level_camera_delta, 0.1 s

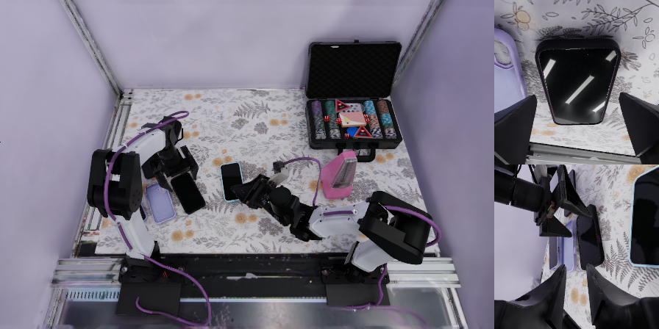R -38 826 392, -65 21 73, 50 84 21, 22. L -239 926 466, 0 100 1, 86 -1 51, 87. Camera 965, -1 87 50, 100 1 0

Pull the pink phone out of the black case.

R500500500500500500501 L503504496499499498501
